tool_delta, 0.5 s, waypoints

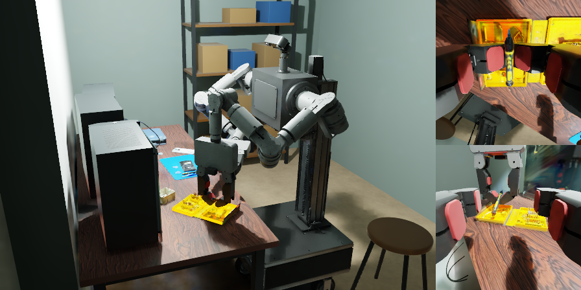R 11 725 1665, -27 9 -96, -96 1 27, 106. L -8 803 1462, 0 100 1, -84 -1 55, 2. Camera 852, 0 34 94, 100 0 0

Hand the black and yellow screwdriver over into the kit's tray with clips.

R498503500499500500500 L497501503500500500498
